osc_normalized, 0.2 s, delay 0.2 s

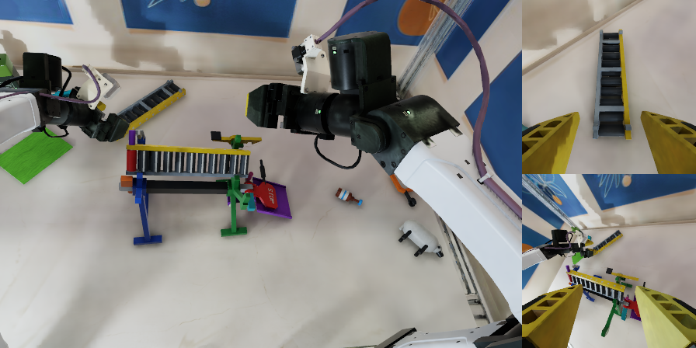R 388 -97 284, 61 54 -58, 32 -84 -44, 67. L 569 228 47, 53 -49 -70, -68 -73 -1, 77. Camera -1 -2 699, 53 -14 -84, -8 -99 12

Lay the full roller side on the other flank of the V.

[0.019, -0.055, 0.052, 0.102, 0.079, -0.095, -0.47, -0.002, 0.000, -0.002, 0.000, 0.004, 0.001, -0.67]
